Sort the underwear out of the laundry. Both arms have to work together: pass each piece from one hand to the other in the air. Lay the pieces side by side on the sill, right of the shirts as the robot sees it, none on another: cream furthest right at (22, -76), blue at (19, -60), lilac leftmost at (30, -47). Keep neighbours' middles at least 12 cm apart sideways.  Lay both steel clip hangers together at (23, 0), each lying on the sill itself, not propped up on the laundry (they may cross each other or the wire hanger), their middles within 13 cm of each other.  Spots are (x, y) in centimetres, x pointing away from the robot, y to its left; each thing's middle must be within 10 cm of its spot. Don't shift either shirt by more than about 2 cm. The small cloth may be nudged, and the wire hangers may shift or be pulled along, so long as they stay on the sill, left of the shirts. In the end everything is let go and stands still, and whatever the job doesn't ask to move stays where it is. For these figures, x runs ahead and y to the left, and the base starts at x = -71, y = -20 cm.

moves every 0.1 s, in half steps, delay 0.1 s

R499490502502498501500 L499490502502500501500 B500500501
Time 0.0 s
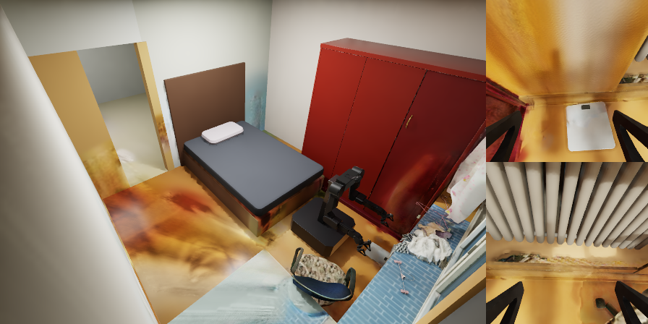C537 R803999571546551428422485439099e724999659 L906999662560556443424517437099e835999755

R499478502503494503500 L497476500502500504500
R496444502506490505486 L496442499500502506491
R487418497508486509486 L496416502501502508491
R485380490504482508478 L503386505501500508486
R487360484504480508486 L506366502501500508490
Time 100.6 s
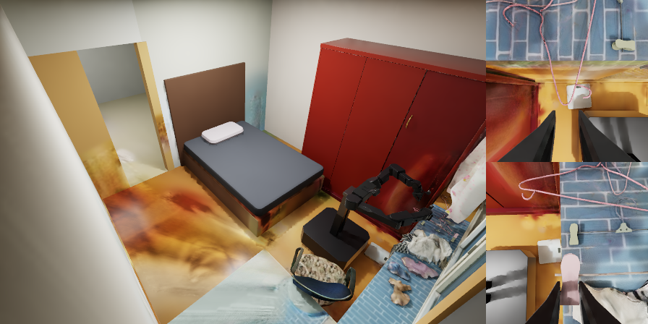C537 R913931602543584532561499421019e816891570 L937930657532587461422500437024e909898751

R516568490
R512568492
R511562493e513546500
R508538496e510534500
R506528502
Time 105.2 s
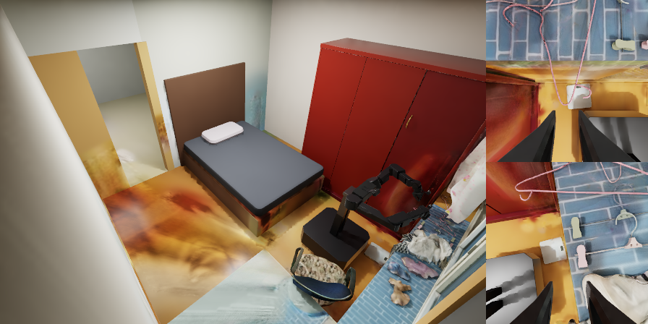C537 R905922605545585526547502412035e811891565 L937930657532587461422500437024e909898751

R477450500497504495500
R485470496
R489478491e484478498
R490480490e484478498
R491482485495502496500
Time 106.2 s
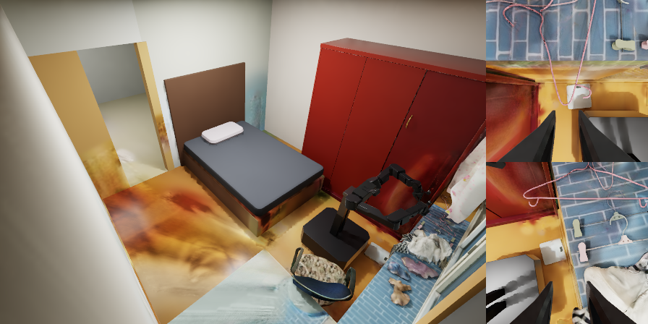C537 R903916605548584525546500411035e807885565 L937930657532587461422500437024e909898751

hold
hold
hold
hold
hold
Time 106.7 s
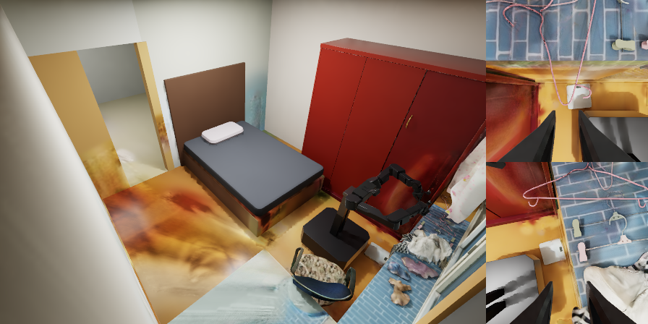C537 R903916605548584524546500411035e807885565 L937930657532587461422500437024e909898751

hold
hold
hold
hold
hold
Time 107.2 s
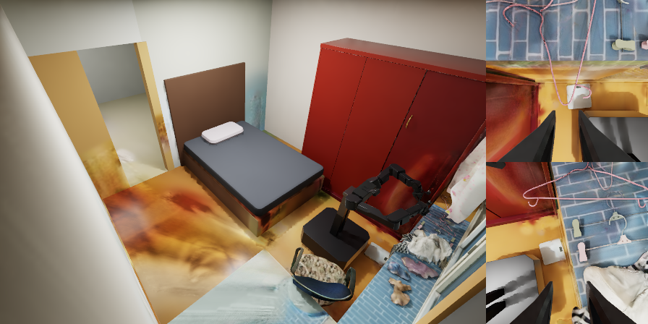C537 R903916605548584524546500411035e807885565 L937930657532587461422500437024e909898751

hold
hold
hold
hold
hold
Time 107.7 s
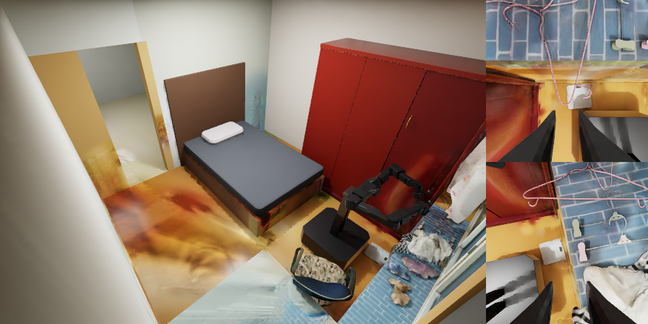C537 R903916605548584524546500411035e807885565 L937930657532587461422500437024e909898751

done
